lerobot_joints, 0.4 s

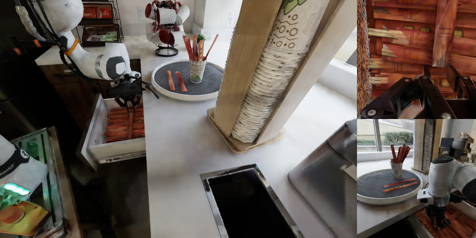R joints -7 24 22 -135 -27 153 -26, 465 146 -105, -3 -6 -100, -90 43 0, 26. Camera 282 -508 416, 46 57 -68, 79 -62 1
{"j1.pos": -6.8, "j2.pos": 24.3, "j3.pos": 21.9, "j4.pos": -134.8, "j5.pos": -27.5, "j6.pos": 152.8, "j7.pos": -26.3, "grip.pos": 31}

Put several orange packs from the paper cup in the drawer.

{"j1.pos": -6.9, "j2.pos": 24.0, "j3.pos": 22.1, "j4.pos": -135.2, "j5.pos": -27.3, "j6.pos": 152.8, "j7.pos": -26.5, "grip.pos": 30}
